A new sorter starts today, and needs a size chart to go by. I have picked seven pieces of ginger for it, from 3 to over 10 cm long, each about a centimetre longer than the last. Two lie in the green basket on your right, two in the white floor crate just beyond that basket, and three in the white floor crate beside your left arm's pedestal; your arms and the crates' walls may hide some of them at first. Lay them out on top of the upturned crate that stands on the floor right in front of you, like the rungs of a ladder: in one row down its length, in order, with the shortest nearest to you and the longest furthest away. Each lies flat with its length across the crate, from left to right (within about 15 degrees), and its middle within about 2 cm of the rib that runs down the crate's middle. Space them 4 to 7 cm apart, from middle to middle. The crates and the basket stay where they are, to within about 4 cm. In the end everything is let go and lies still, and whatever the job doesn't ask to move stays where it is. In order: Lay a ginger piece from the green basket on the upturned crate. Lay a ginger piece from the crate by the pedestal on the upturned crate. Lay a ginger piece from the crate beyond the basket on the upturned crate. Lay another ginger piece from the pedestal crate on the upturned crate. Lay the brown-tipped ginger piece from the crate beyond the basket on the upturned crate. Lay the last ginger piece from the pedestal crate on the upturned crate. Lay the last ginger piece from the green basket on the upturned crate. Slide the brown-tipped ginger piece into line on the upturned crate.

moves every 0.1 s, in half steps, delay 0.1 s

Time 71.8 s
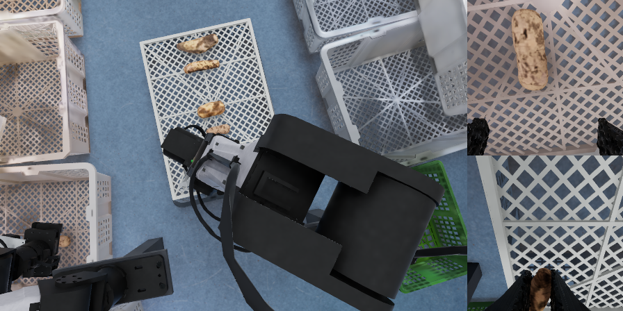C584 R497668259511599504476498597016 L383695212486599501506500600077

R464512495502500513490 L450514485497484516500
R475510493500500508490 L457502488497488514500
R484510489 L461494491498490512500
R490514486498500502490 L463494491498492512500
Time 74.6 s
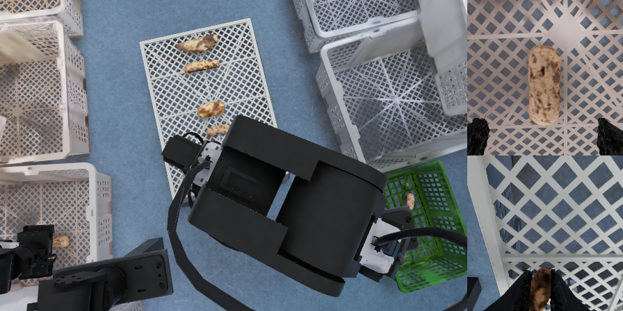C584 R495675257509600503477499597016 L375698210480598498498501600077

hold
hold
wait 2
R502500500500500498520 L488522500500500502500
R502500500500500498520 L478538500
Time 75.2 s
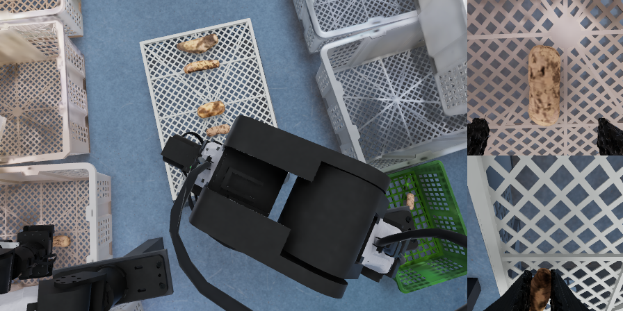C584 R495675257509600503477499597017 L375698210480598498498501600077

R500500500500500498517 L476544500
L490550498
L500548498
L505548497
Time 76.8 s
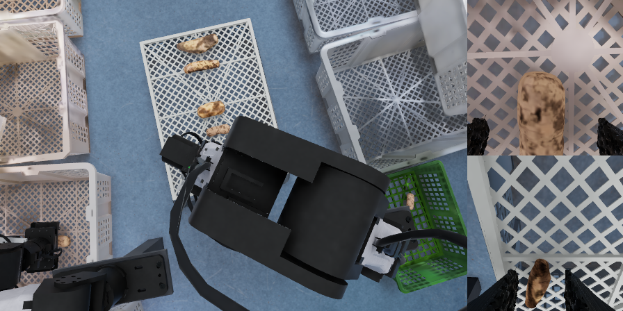C584 R495675257509600503477499597035 L372710210480598498498501600077

L507516497500502500460
L507516497500502500460
L505512497500502500460
L500506498500502500462
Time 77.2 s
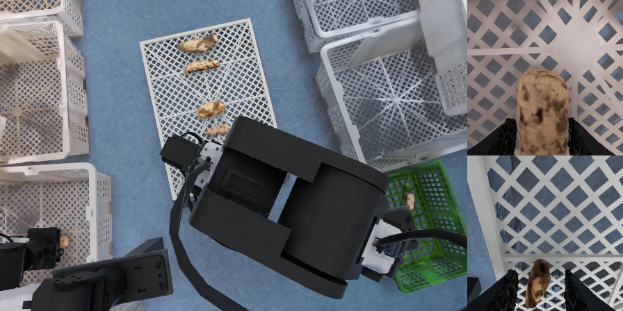C584 R495675257509600503477499597035 L373711210481598498498501600034

L496502501502500502470
L496502501502500502470
L496502501502500502470
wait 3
R495482503502500502500 L490482500501500504490
R489462506503500507500 L484462501500500508490
R501416506503502507500 L497418514501510506490
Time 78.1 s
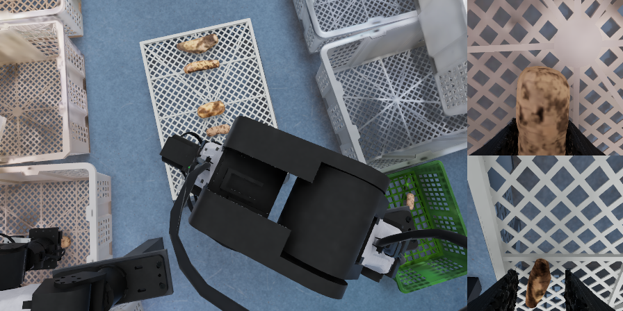C584 R495675257510599503477499597035 L373712210481598498498501600030

R511372508503506507500 L507372526501520506490
R535382509501512504500 L513364537501532506490
R566418504498516498500 L522386547502540502490
R591460501494520491500 L540420548501540494490
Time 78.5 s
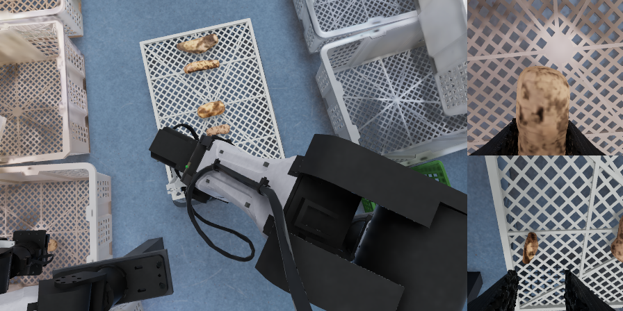C584 R492658259502600506479494598035 L371695211473596499506502600030

R600480500494522491529 L558432550501544486490
R591478505496524497529 L561430554501546486490
R568480507500520502514 L552440548502540488490
R567484511499520504500 L555442553502544488490
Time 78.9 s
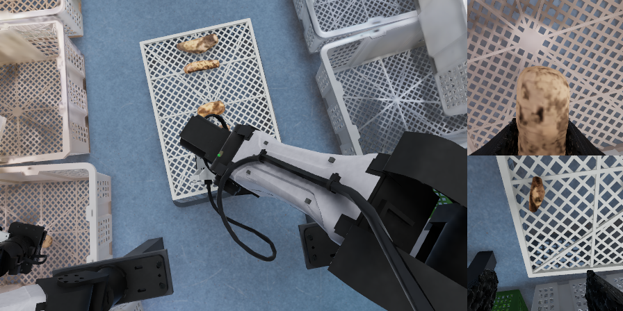C584 R506654260507600503490497599063 L376684217474597503526504596030

R571490511501522506500 L563444555502546488490
R564494508499518506500 L564454547501540486490
R564496508500518508500 L566454551502542488490
R563498512502518511500 L571454554501546486490
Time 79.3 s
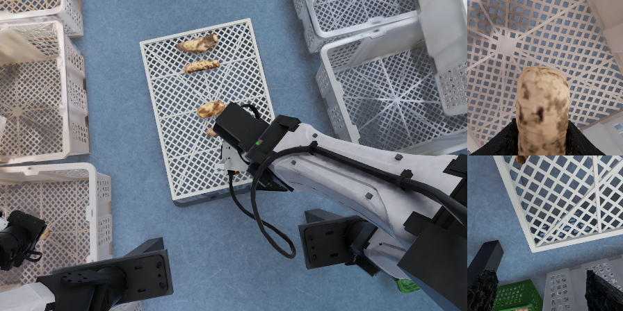C584 R517653261508600502503498600063 L380676225476597507545505589030

R551498510502514511500 L567462543501538486490
R550500515506514513500 L568462547502540488490
R554502518507516516500 L577464547500544488490
R546504517507514516500 L571472536500536488490
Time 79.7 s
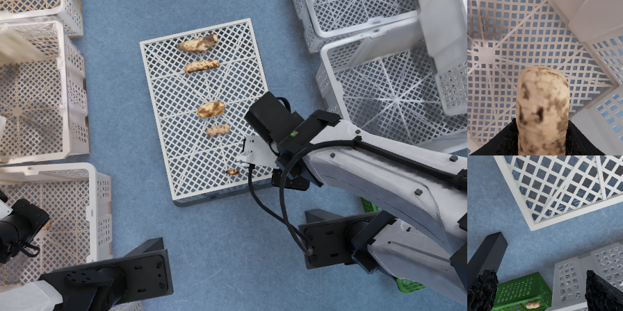C584 R527653262507600500515499599063 L386670232478597511562505578030

R547504519509514516500 L573472546500540488490
R550504524511514516500 L579472547500542488490
R541504520512510514500 L569476533500534488490
R545504521514510515500 L574476538500538490490
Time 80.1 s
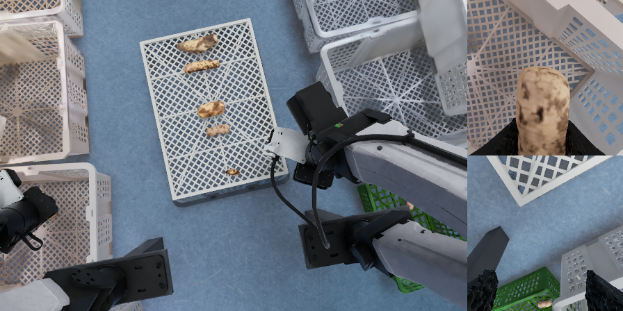C584 R538653263504600499528500596063 L393666240481597515577505563030

R550506524514512515500 L580480539498542489490
R543506522514510515500 L572484530498534489490
R547508521514510513500 L575482532498538489490
R553508522516510513500 L579482533498540489490
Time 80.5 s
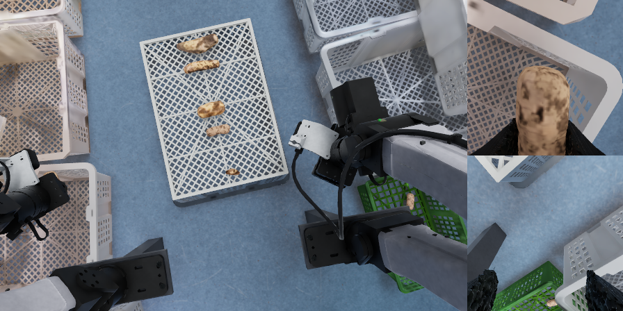C584 R547654264500600500539500592063 L400664247485597519588505547030

R545506521516510511500 L568484527498534491490
R550508524518508512500 L573482536498538491490
R557510523520510512500 L572482538498540491490
R549508521519510510500 L561482534500534492490
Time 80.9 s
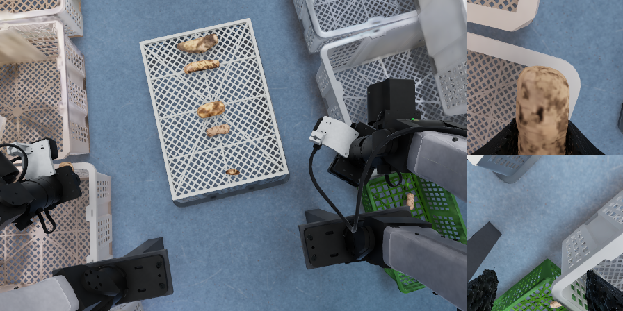C584 R556655265496600503549499587063 L408663252490598519595504530030

R552514516517508509500 L561478544501538494490
R557518513514508511500 L564476549501542494490
R551516510513510508500 L555478541501534494490
R556512517517510505500 L561478542501538494490
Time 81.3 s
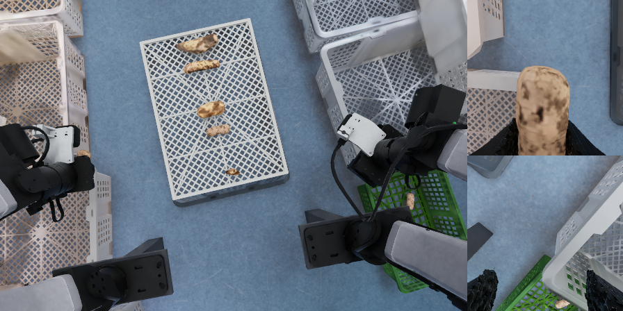C584 R565657264492600506560500580063 L416661259494598521599504510030

R564508526524512504500 L568482541499540494490
R560508526522512504500 L559484533497534493490
R567508523524514502500 L566486537497538493490
R574510518524516502500 L571490534493540493490
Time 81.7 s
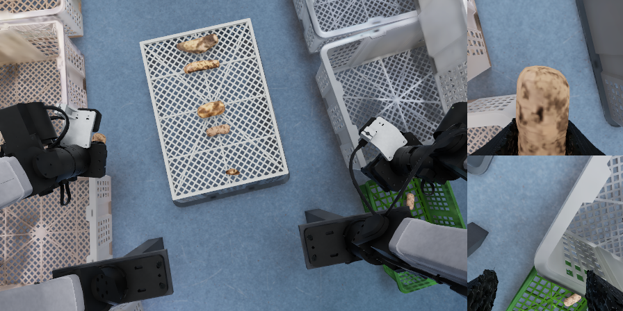C584 R573659263490599509569500572063 L423659268497597524599505491030

R564508514522514500500 L563494522491534492490
R568510509523514498500 L570494527491538492490
R571512501523518498500 L574494528491542492490
R563512500520516500500 L565496520491536492490
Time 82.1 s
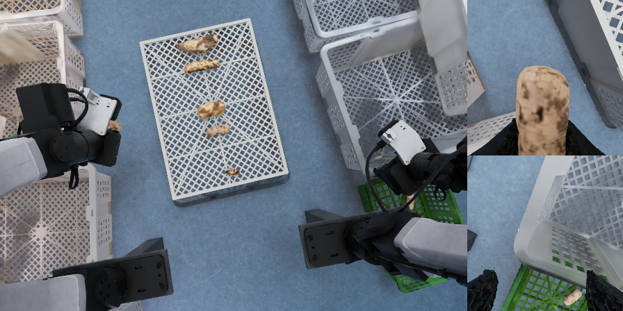C584 R582662262488598516578499563063 L431658275501597523596505473030

R567514492521518498500 L572494526493540493490
R570518487523520496500 L574494526491542492490
R561516487521518496500 L565494520491536492490
R562520483520520493500 L573494524491540492490
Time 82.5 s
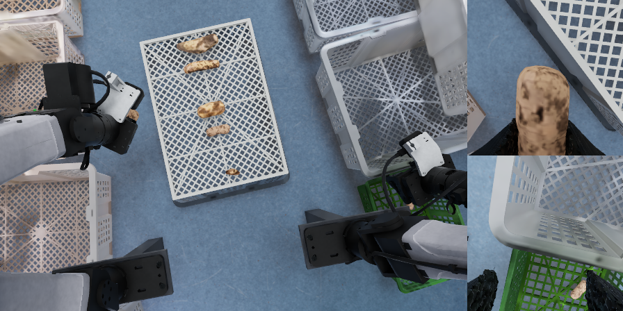C584 R590665257488597522587500550063 L439658282505597523589506455030

R565524480522520492500 L575494522489542492490
R558522482520518492500 L568496515489538494490
R563528477518522491500 L576496518489540494490
R566530476518522489500 L576496518489544494490
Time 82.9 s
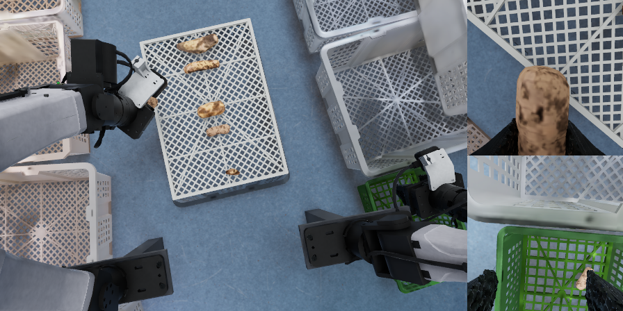C584 R597669251490596527593499536063 L447658290509597521579506439030

R559528479516520489500 L569498513489538494490
R560532471516522489500 L572498516489540494490
R563536469517524487500 L577500514487544493490
R558532472516522489500 L569500511487540495490
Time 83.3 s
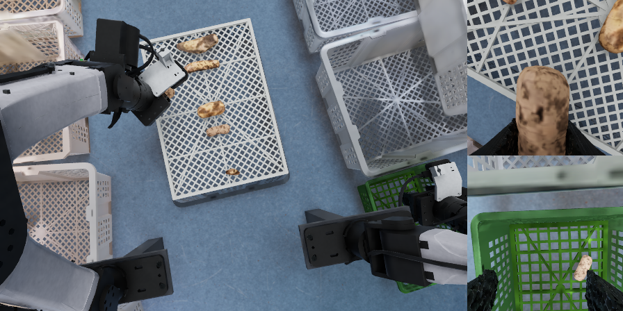C584 R604675246494595532597498523063 L456658297513597519566506425030

R559536468515524486500 L575500512487542493490
R561540469515524486500 L577502510487544495490
R555538470512522488500 L570504507487540495490
R555542468512526488500 L574510506487542495490
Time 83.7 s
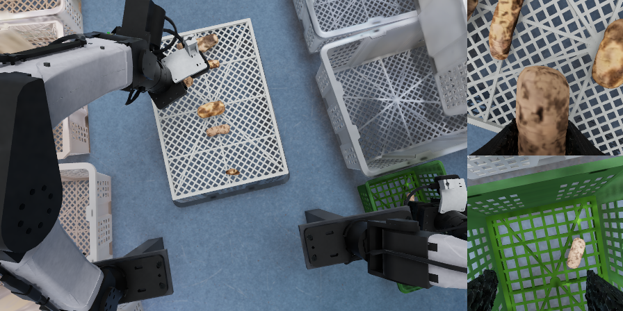C584 R610682240500593536600497508063 L465659305516597517550507414030

R557546470510528488500 L576514506485544495490
R552544471510526488500 L570516505484540497490
R546548482510522490500 L561528499489532496490
R542546494508518489500 L547536488489524496490
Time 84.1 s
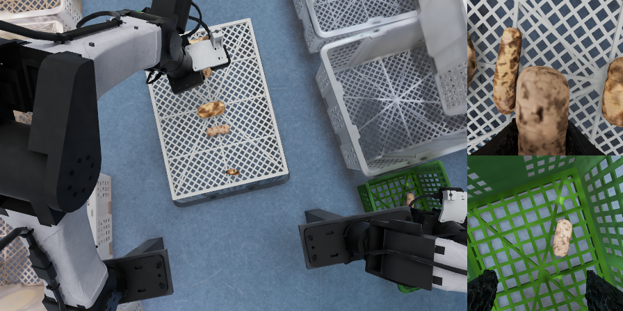C584 R616690234506593537600495495063 L474663312518597514533507406030

R536546501508516489500 L537540489491518494490
R530538502508514489500 L534536494493516495490
R526526501508510489500 L535520498497512493490
R524512500506508489500 L533512496498510491490
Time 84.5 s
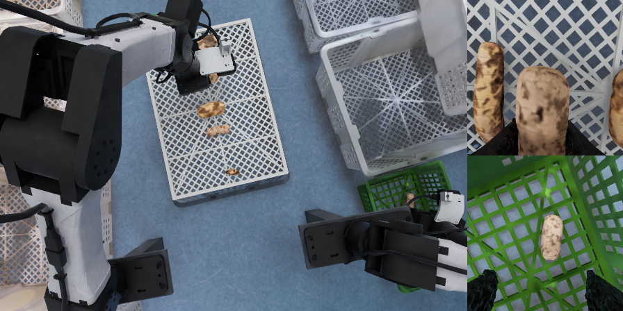C584 R619697234509592538599495489063 L476670312517598509526504403030

R520502502506506491500 L532510494498508491490
R514500503506504491500 L528512491495506493490
R512500502505502493500 L526510491495506493490
R512500502505502493500 L525508486493504493490
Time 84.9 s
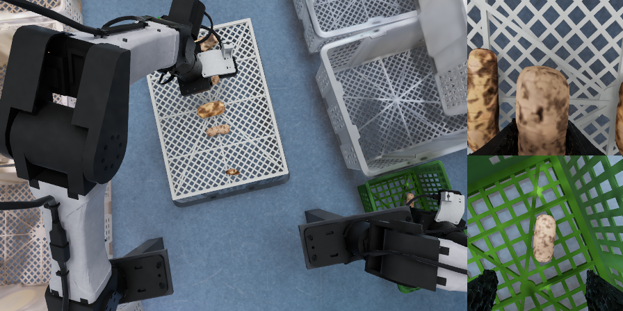C584 R621699234511592538599494487063 L477673312518598509524504403030

R510500502505502493500 L525506484493504493490
R506500503505502493500 L524506482491504494490
R504500501505502495500 L524504482493504495490
L525500484493504493490
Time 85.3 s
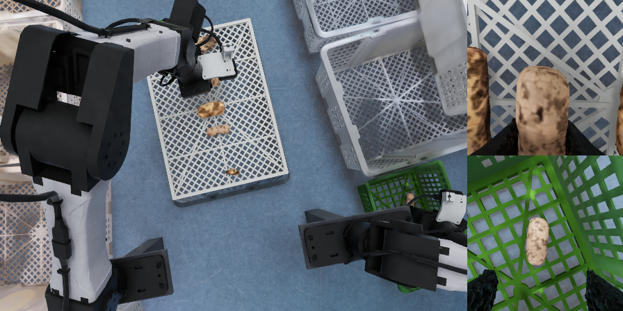C584 R622699234513591539599492487063 L476675312517598507524503403030

R494500501 L525496486495504493490
R491500502 L525496486495504493490
R492500500 L525496486493504493490
R494500501 L525496486493504493490
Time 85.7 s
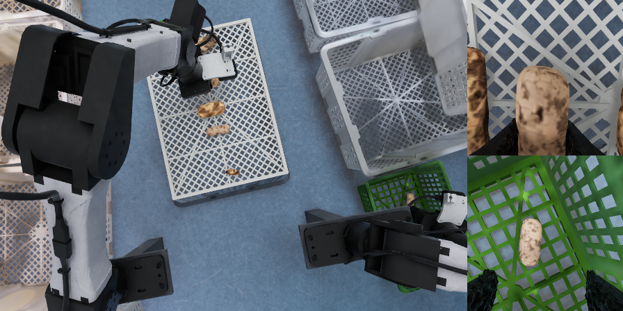C584 R624698234516590540598489486063 L477675311517598507524503403030

R494500501 L523496488495504495490
R496500499 L514498490494502497490
R498500500 L506498491
L498500491
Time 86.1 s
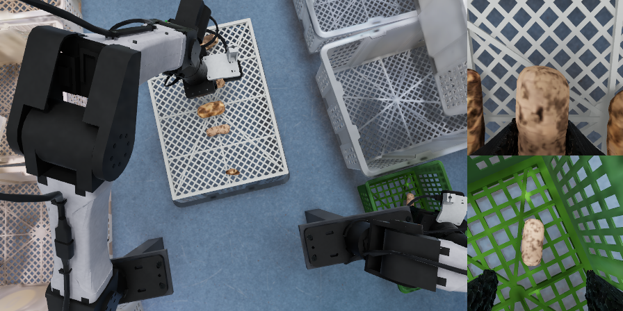C584 R623698234515590540598490486063 L480675311521598507522502402030

L494500491
L494502491
L495502493
L496502497
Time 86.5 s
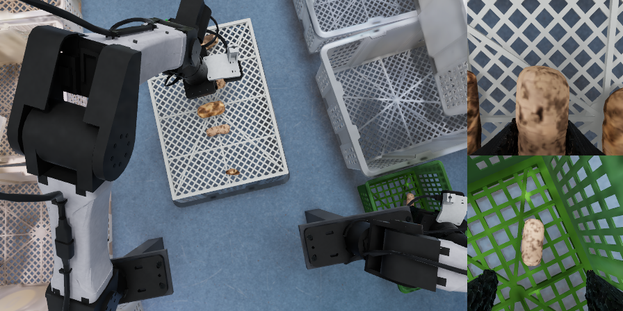C584 R623698234515590540598490486063 L480675310521598505522500402030

hold
hold
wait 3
R489506506500508502500 L494504501
R479512512500516502500 L490510500500496502490
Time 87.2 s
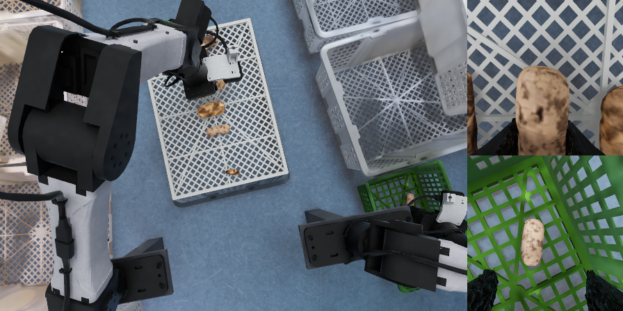C584 R623698234515590540598490485063 L480675310520598504522500402030

R494526519498516500500 L492510499
R519538520497514495500 L494508499
R536528515496508491500 L496504501
R547528511496506487500 L495502503
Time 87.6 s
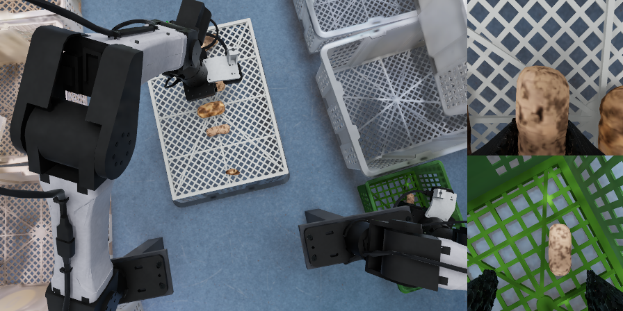C584 R618703237513591540598495479063 L480676309520598503522499402030

R548526507496504487500 L495502503
R539530509496502489500 L495502503
R526528511495500493500 L495502503
R522522510495500493500 L495502503
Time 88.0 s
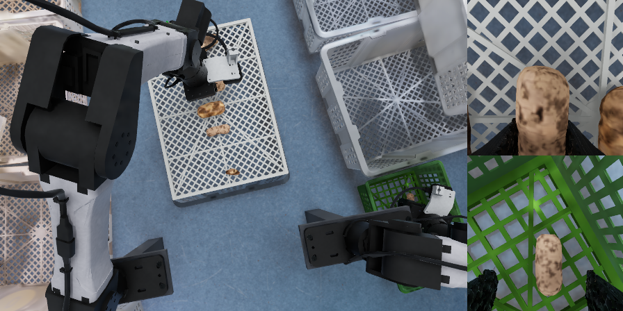C584 R620707238516590540597493477063 L480676309520598503522499403030

R523520508495500493500 L497502504
R523518506495500493500 L497502504
R524514504496500491500 L497502504
R520510502495500493500 L498502502
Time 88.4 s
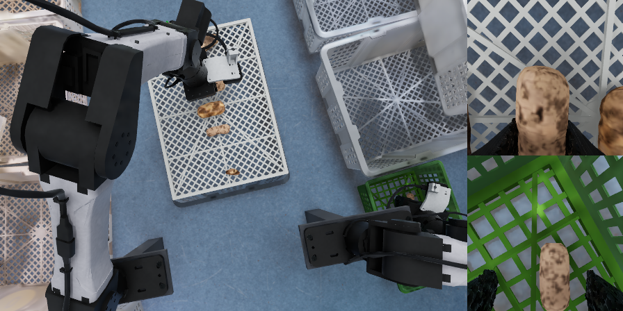C584 R620710240515590540597494477063 L480676309520598503523498403030

R514508501495500493500 L496502501
R516506501495500493500
R518506501495500493500
R518506501495500495500
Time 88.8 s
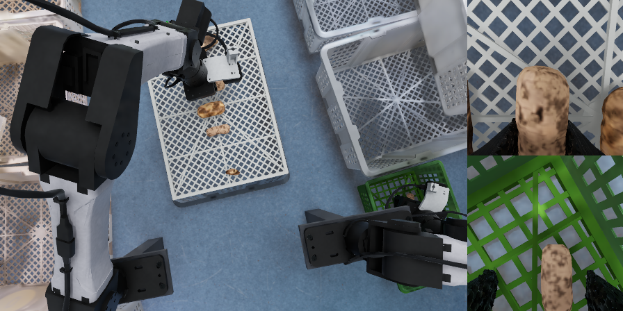C584 R620711240515590540597494477063 L480676309520598504523499403030

R516506501495500495500 L498502498
R518506501495498493460 L498500498500500500515
R518506501495498493460 L500500498500500500515
R518504501495498493460 L500500498500500500514
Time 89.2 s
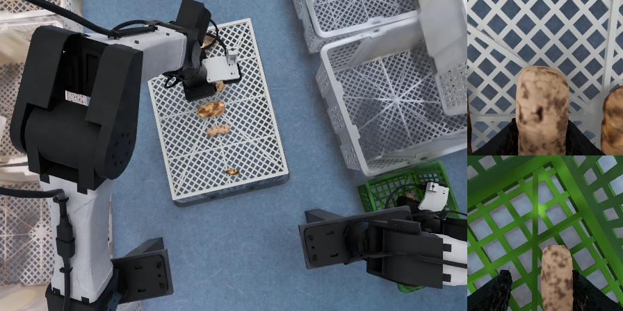C584 R620711240516590540597494477034 L479676309519598504523499403037

R512500500497500495476
R509500498498500498481
R504500499500500498481
R504500499500500500481
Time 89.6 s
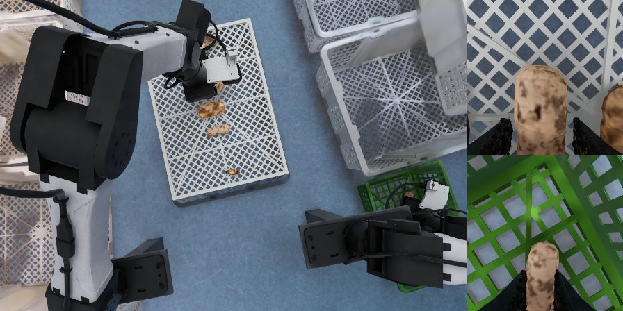C584 R621712240517591539597492477020 L479676309519598504523499403044

R504500499
R504500499
R504500499
R506498499
R504500499
R506500499
R513480496501500496490 L501488504502500498500
R520462492501500492490 L504476511504500499500
R510434490501496492490 L505466515507500497500
R501408486501490492490 L506454522509500496500
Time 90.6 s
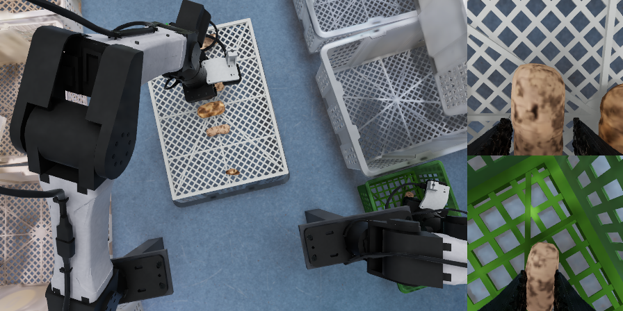C584 R622711240517591538597491477020 L479677309519598503523499403044

R488406486501488496490 L508448524511500496500
R464412499502480502490 L508436524511500496500
R440418515502470509490 L508428524511500496500
R424414524502464511490 L507426520509500496500
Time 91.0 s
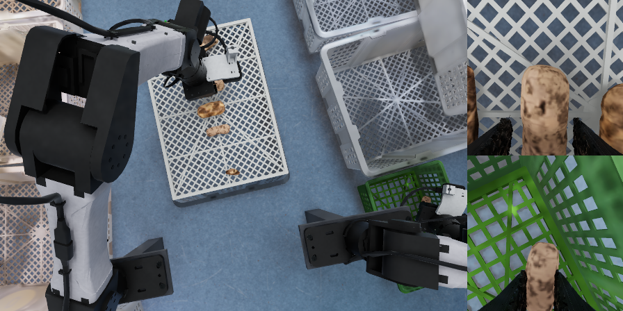C584 R625698238521590538597484483020 L480674310520598506523501403044

R437434523504470511490 L504438511505500497500
R431426534504462509490 L500426500
R414418545504454513490 L494412489
R406400556504444511490 L481396480496500501540
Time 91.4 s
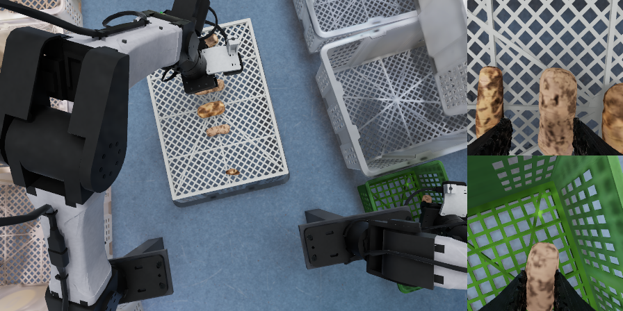C584 R619688239515591539599485497020 L480667312521597509523504403044

R397398560504440513490 L466392473496500501540
R392414557505444517490 L459414468493500503530
R388426552505448519490 L456440461491502504510
R395444541503458519490 L466462463491504504505
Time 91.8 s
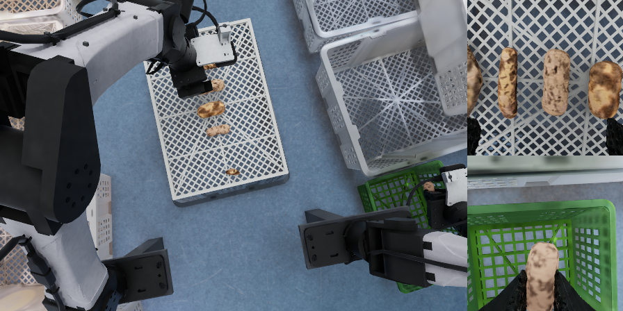C584 R612674248505591540596484525020 L476655311521597510526505403091

R393448541503458519490 L464470463493506505500
R394448543503458517490 L462466466495506503500
R391448549501456516490 L453460469497506504500
R389450548501456516490 L450458472499506506500
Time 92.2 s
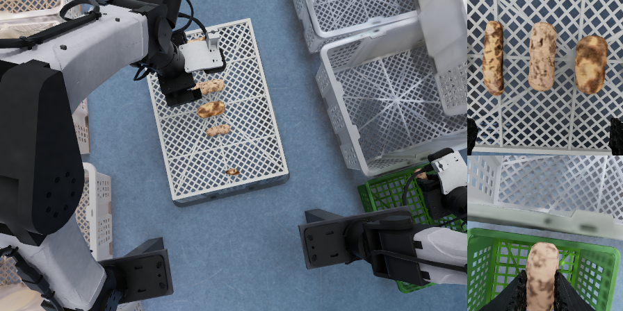C584 R603666255494591540588485545020 L470654306519598506527501404093

R384456545499456516490 L451462470499508506500
R381462539499458518490 L451464468499508506500
R380466532497460518490 L451466466497508506500
R381468528497462516490 L449466468497508506500
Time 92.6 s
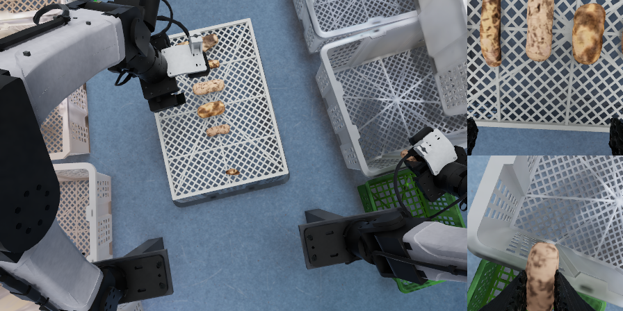C584 R592660265485591537573485566020 L462651303517598506527501404093

R379474518495466515490 L449464470497508507500
R376478509495468515490 L449464470497508507500
R377482503493470515490 L449464468495508507500
R379484496493474515490 L449462468495508507500
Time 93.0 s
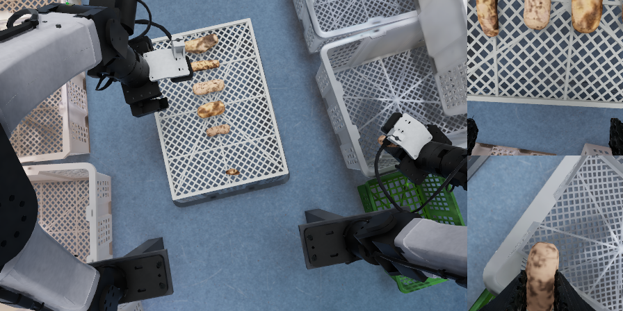C584 R578656273476591533556485582020 L454649300514599505528501404093

R382488490493476513490 L449460470495508505500
R385490484492478513490 L449458470497510506500
R388494481492478511490 L451458470497510506500
R393496482494480509490 L451460470495510507500
